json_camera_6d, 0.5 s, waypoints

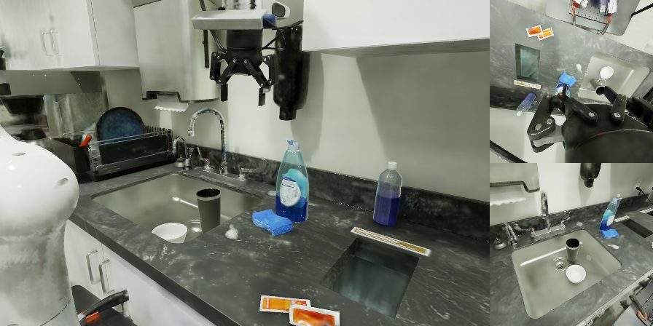R -6 -132 644, -3 93 37, -90 -19 39, 88. Camera 405, -1 -96 -28
{"arm": {"position": [-0.006, -0.132, 0.644], "rotation": [-0.427, 0.323, -0.845, -0.904, -0.187, 0.385], "gripper": 0.088}}

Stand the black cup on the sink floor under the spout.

{"arm": {"position": [-0.051, -0.078, 0.743], "rotation": [-0.313, 0.366, -0.876, -0.950, -0.119, 0.290], "gripper": 0.088}}
